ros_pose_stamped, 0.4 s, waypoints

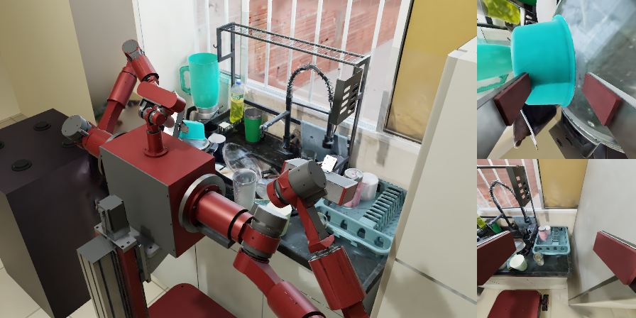R 182 -487 491, 93 2 -37, 2 -100 -1, 92. L 388 330 207, 63 34 -70, -64 -28 -72, 61. Camera -634 -850 1125, 63 53 -56, 64 -76 0
right_pose: {position: {x: 0.1821, y: -0.4867, z: 0.4914}, orientation: {x: -0.827, y: -0.004, z: -0.562, w: 0.009}}
right_gripper: {position: 0.0917}
left_pose: {position: {x: 0.3879, y: 0.3304, z: 0.2068}, orientation: {x: -0.777, y: 0.494, z: -0.191, w: 0.339}}
left_gripper: {position: 0.0610}

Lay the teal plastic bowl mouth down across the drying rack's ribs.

right_pose: {position: {x: 0.1820, y: -0.4866, z: 0.4917}, orientation: {x: -0.827, y: -0.004, z: -0.562, w: 0.009}}
right_gripper: {position: 0.0907}
left_pose: {position: {x: 0.3902, y: 0.3318, z: 0.2078}, orientation: {x: -0.768, y: 0.487, z: -0.205, w: 0.361}}
left_gripper: {position: 0.0611}
